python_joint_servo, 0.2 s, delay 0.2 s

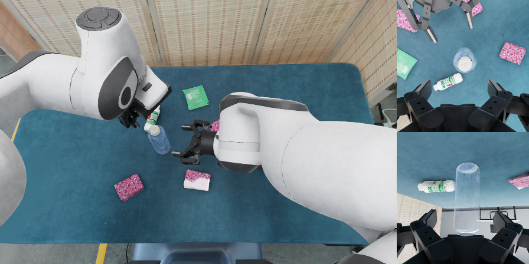R joints -6 16 26 -139 108 139 -19, 477 41 128, 27 82 -50, -95 32 1, 85. L joints -9 0 -5 -125 0 126 70, 517 121 251, 0 0 -100, -78 62 0, 85. Camera 213 -37 843, 38 2 -92, -1 -100 -3
right.servo_j([-0.109, 0.286, 0.450, -2.422, 1.890, 2.418, -0.324])
right.gripper.move(0.085)
left.servo_j([-0.162, 0.006, -0.081, -2.185, 0.002, 2.192, 1.214])
left.gripper.move(0.085)

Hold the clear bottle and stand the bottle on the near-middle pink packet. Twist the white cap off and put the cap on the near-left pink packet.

right.servo_j([-0.062, 0.374, 0.466, -2.348, 1.955, 2.471, -0.376])
left.servo_j([-0.165, 0.012, -0.092, -2.256, 0.003, 2.268, 1.200])
left.gripper.move(0.060)
